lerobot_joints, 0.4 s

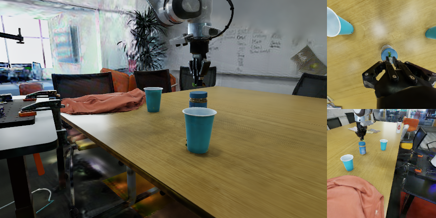R joints -11 49 4 -82 -5 132 5, 718 -96 172, 0 -1 -100, 19 98 -1, 19. Camera 158 -759 267, 50 83 -23, 86 -51 0
{"j1.pos": -10.8, "j2.pos": 49.1, "j3.pos": 4.1, "j4.pos": -82.1, "j5.pos": -5.1, "j6.pos": 132.4, "j7.pos": 4.8, "grip.pos": 22}

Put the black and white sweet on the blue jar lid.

{"j1.pos": -11.2, "j2.pos": 49.4, "j3.pos": 4.6, "j4.pos": -81.4, "j5.pos": -4.6, "j6.pos": 131.5, "j7.pos": 4.1, "grip.pos": 0}
